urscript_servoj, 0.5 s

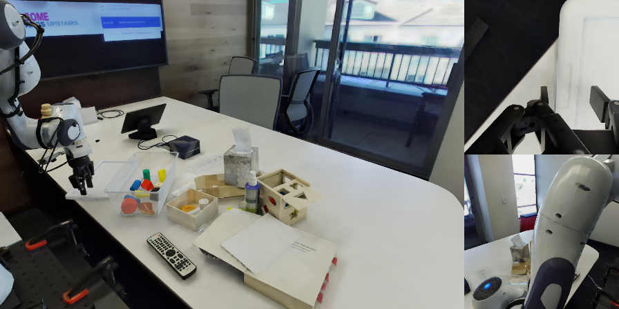R joints 55 55 -6 -104 10 157 92, 407 456 45, -1 0 -100, 79 62 -1, 49. Camera 41 -599 649, 69 58 -43, 64 -77 -1
servoj([0.9542, 0.9600, -0.0987, -1.8080, 0.1824, 2.7471, 1.6133])
rq_move(113)

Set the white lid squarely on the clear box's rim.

servoj([0.9437, 1.0143, -0.0893, -1.7676, 0.1879, 2.7643, 1.6083])
rq_move(116)
